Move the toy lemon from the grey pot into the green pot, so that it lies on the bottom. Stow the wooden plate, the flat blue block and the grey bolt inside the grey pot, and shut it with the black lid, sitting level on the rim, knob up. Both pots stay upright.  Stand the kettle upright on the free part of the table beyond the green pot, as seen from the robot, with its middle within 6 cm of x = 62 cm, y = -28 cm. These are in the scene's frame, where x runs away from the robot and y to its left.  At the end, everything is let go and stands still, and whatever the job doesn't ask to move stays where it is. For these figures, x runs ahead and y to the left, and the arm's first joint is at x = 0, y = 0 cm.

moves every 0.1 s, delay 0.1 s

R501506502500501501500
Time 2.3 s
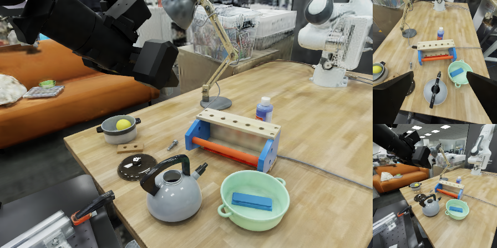C529 R486536355557564552572492431087

R505523506499504502500
R508545509498508503500
R507564510497510504500
R503573507498512504500
R498575501498512503500
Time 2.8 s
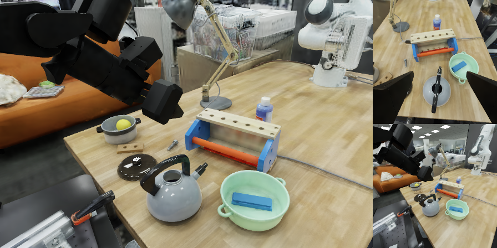C529 R487560358559569542563493423086

R494567495498511502500
R493553492498509502500
R495532494499506501500
R498513497
R499503499
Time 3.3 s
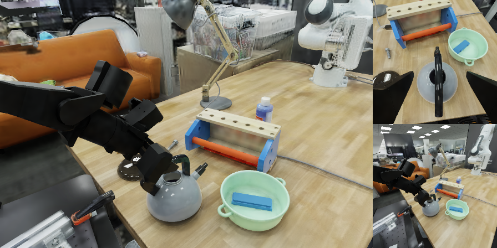C529 R485582355562571532553492415086

hold
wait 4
R503505502500500500491
R506508505500500499491
R507511505500500499482
R505509504500500500482
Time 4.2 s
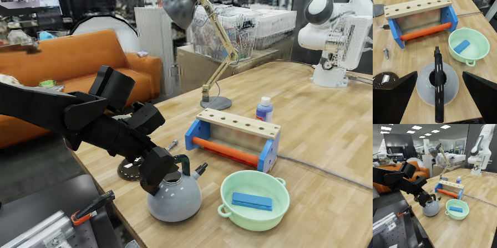C529 R487584357563571532553492415070

R505508504500500500482
R505508504500500500493
R503504503501500500486
R501502501
hold
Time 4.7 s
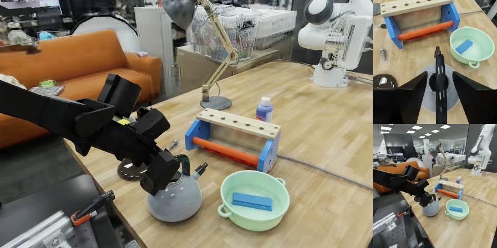C529 R488587358563571533553493415043

R500502500499500500482
R500501500499500500482
R500501500500500500482
R501500500500500500488
R500500499500500500487
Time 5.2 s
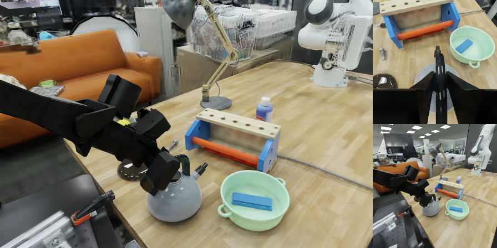C529 R488588358563571532552492415012

R500500500500500500491
R501500500500500500495
R500500500500500500495
R498494499500500500495
R496489497
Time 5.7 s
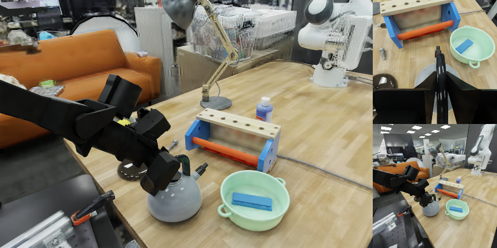C529 R488587358563571532553492415011

R494486497
R494486496
R494486497
R495489497
R497493499
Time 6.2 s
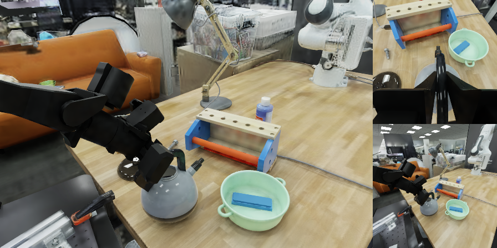C529 R485581356563571532553492416011

R499497500
hold
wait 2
R502499501
R507495502
R513491506
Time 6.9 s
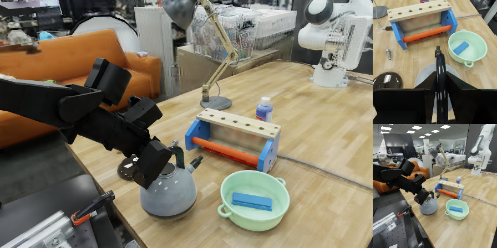C529 R486580356563571532552492415011

R520486510501501500490
R526483512
R533480513501502499490
R538478513501502499490
R544477512501502499490
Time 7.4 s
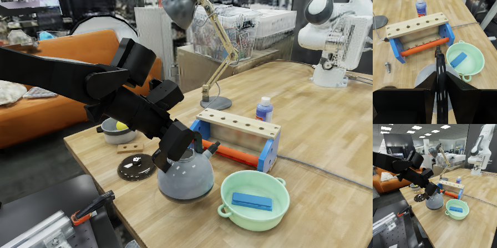C529 R500571362564570531550493414011

R548475511502502498490
R553476508502502498490
R556477505501502498490
R558479501501502498490
R558480497501503498490
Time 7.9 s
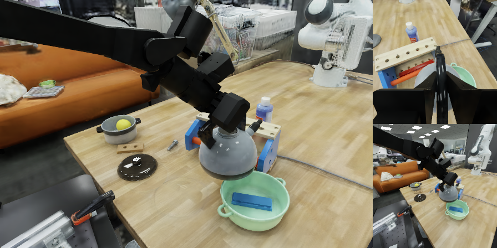C529 R527560366567567531547494412011

R557483493501503498490
R556485489501502497490
R554487485500502497490
R550489482500502497490
R545492480500502497490
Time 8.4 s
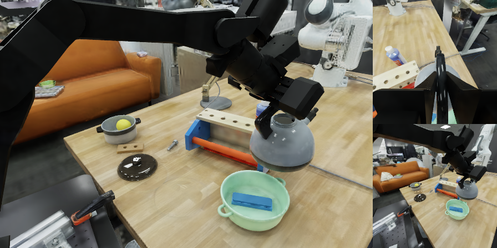C529 R555554360571564528542493409011

R540494479501501497490
R535495481501501498490
R529497482500501498490
R522498484
R516499489500501499490
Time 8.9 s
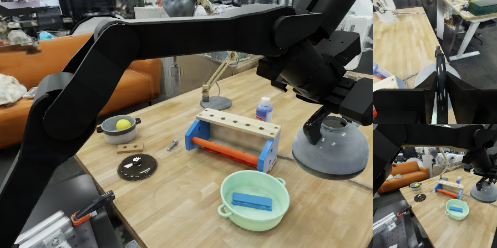C529 R572552350575561526539492408011

R509499494
R503499498
hold
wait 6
R507519503499500501490
R520564508497499505490
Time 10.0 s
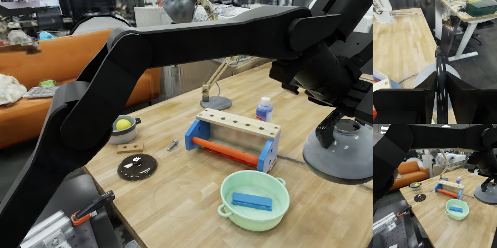C529 R575553349575561526539492408011

R526602511496498510490
R519594508496498510490
R508544503498499504490
R503505501
R501496500
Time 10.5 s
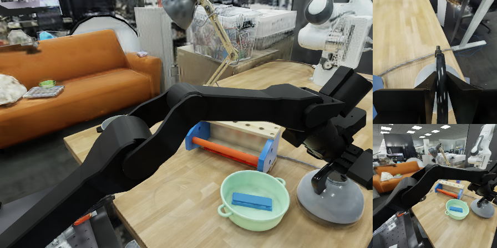C529 R581585352568569525542492409011

hold
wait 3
R499504500
R500506500500500501490
R500506500500500502525
R501500500500500501525
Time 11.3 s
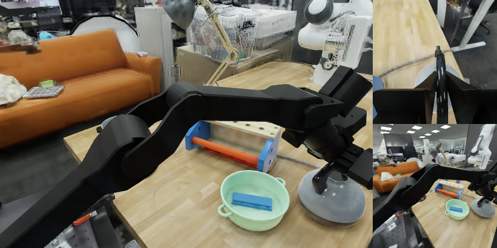C529 R581587352567570525542492409013

R500499501500500500523
hold
hold
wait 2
R496495499
R494491497
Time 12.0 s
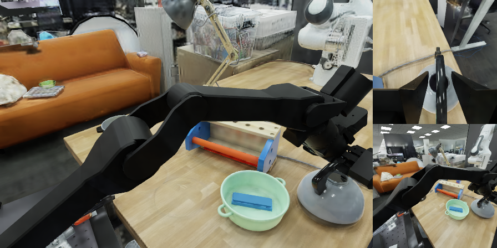C529 R581586352567570525542492409037

R492488496
R492487497
R494492497
R494492497500500500504
R492490497
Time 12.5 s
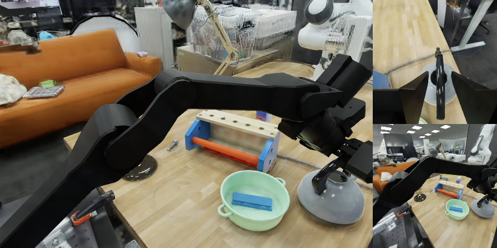C529 R577581350567570525542492409038

R492488496
R492488496
R493492497
R493491497500500501506
R493489496500500500506
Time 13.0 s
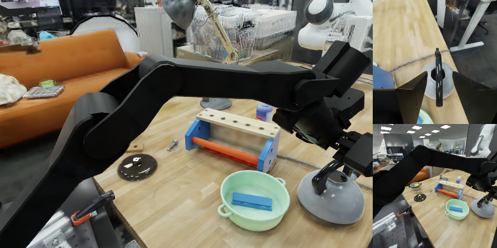C529 R574576349567570525542492409043

R492488496
R491487497
R493491497
R497496499
hold
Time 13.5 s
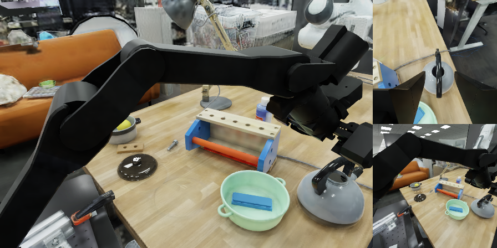C529 R571570347567570525542492409047

hold
hold
R497502501500501502500
R492511504501504505500
R485520507502508509500
R475530511503511513500
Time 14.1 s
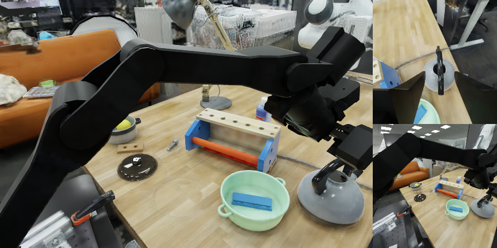C529 R568574349564574523537496407047

R468536512503514515500
R463539512502516516500
R460539510500518516500
R458536507499519515500
R458533504498519513500
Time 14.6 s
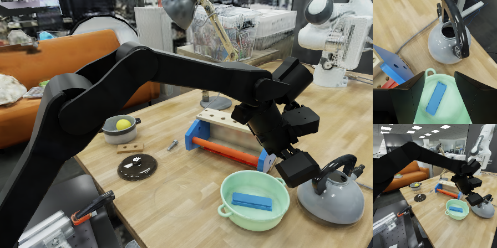C529 R548592354546588507510503401047

R461528502497517511500
R467522500497514508500
R475516499497511505500
R485510499498507503500
R494504499499503501500
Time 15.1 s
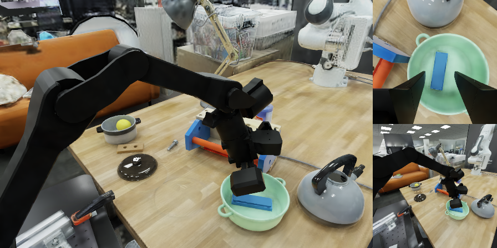C529 R533602354535593493487498401047

hold
hold
hold
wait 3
R501506500
R501512501
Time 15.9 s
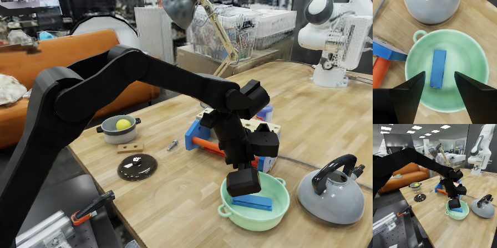C529 R533603353535593493486498401047

R502515501500501500500
R501515501499502501500
R501512501
R502511501
R502513501500501500500
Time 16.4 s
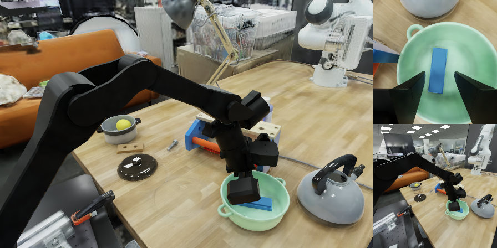C529 R534609353534593492485497401047

R502516501
R502516501
R501512501500501501500
R501509501
R502508501
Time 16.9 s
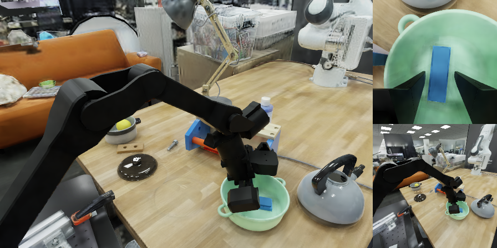C529 R534616354534594491483496402047

R501506501
R500503500
R500501500500500500495
R500501501500500500495
R500501501500500500491
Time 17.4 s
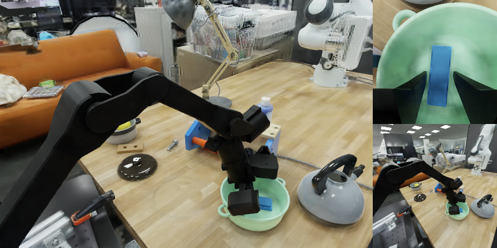C529 R534617354534594491483496402040

R500500501500500500491
R500500500500500500491
R500500500500500500491
R500500500500500500495
R500500500500500500491
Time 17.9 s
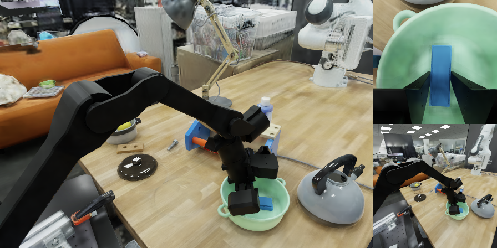C529 R535617354534594491483496402029

R500501500500500500495
R500500500500500500495
R498494500500500500495
R497488500500500500505
R497485500
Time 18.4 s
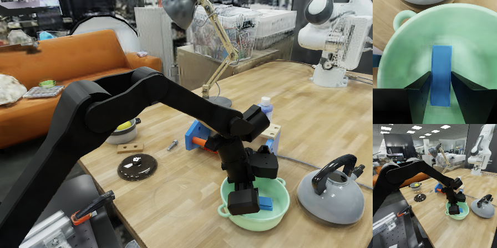C529 R534616354534594491483496402029

R497485500
R497484501
R498490501
R498491501
R497489499
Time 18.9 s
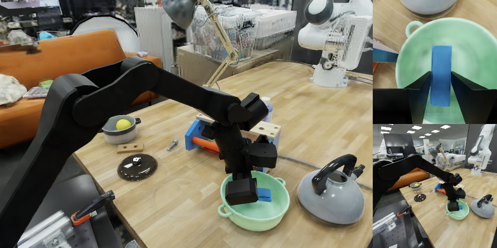C529 R533609354534594490483496402029

R497484500
R497484500
R496485500
R498490501
R499497501
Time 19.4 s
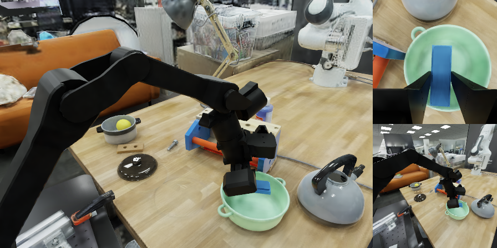C529 R531603354534594491483496402029

hold
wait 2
R495499502500497500500
R482497510499490500500
R466494519499480500500
R451493524498471501500
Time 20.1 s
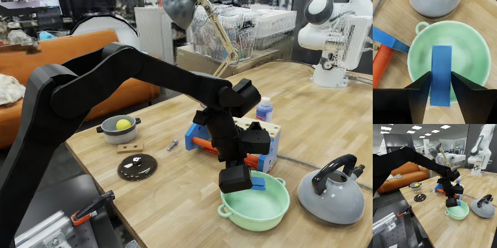C529 R525602357535594494496495400029

R439493525498466501500
R434494521498464500500
R434497515499465499500
R440499509499469498500
R452500504500475498500
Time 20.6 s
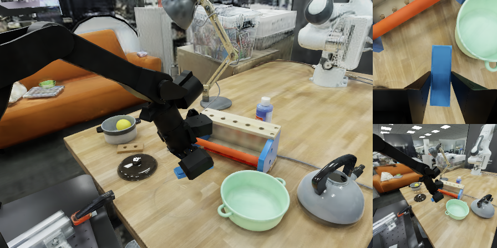C529 R493599366532594513552494415029

R471501501500484499500
R489500500500493500500
R498499500
hold
hold
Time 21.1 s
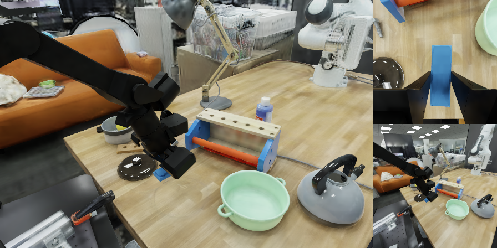C529 R486599367531594517564494423029

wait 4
R503511505
R509536513
R513557517500501500500
R510551513
R504526506
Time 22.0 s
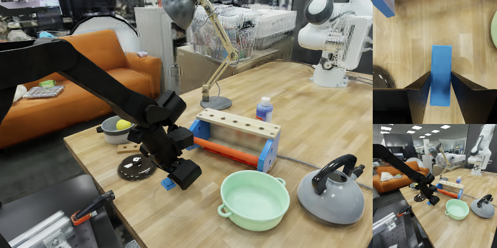C529 R490616372531594517563493423029

R501506501
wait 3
R500503500
R500504500
R500503500500500500515
R500501500500500500515
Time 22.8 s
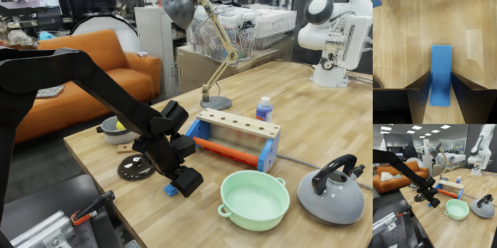C529 R490618372531594517563494423033

R500500500500500500510
hold
hold
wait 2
R499494499
R497489498
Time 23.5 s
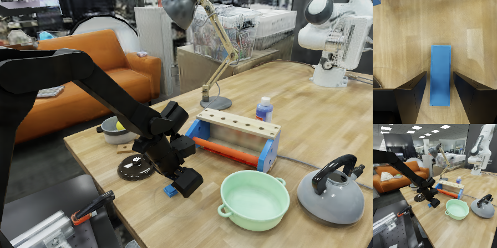C529 R490618372531594517563493423042

R497485498
R497488498
R498489498500500500525
R498489498500501500525
R499493499500501500513
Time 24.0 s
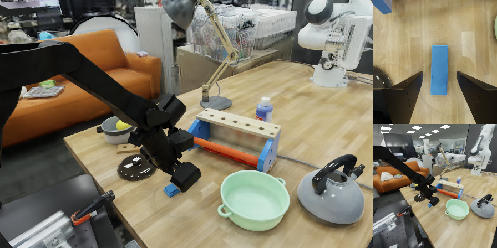C529 R489612371531594517563493423071

R499497500
hold
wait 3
R500499503501499499500
R498497513501497499500
R495495525501494499500
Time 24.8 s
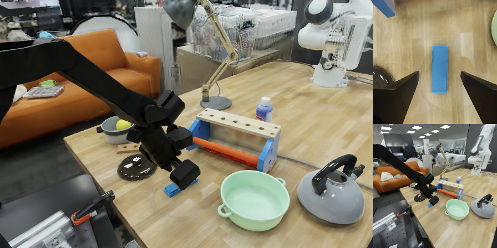C529 R488611372531593518563494423068

R493491539501491498500
R488490548501488498500
R482488557502486497500
R475486563503485497500
R468486565503484497500
